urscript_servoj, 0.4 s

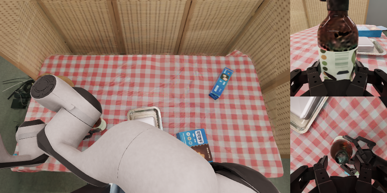R joints 14 24 39 -107 -19 123 148, 411 217 202, 0 -3 -100, -74 67 -2, 55. L joints 44 28 -15 -143 -74 109 123, 408 217 80, 30 -92 -25, -95 -32 0, 61. Camera 267 -36 884, 36 2 -93, 8 -100 0
servoj([0.2466, 0.4183, 0.6746, -1.8632, -0.3265, 2.1532, 2.5826]) # right
rq_move(89) # right
servoj([0.7630, 0.4913, -0.2532, -2.4955, -1.2862, 1.8993, 2.1514]) # left
rq_move(73) # left

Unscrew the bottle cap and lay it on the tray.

servoj([0.2420, 0.4055, 0.6714, -1.8967, -0.3098, 2.2007, 2.5749]) # right
servoj([0.7614, 0.4890, -0.2532, -2.4964, -1.2862, 1.9009, 2.1514]) # left
rq_move(193) # left
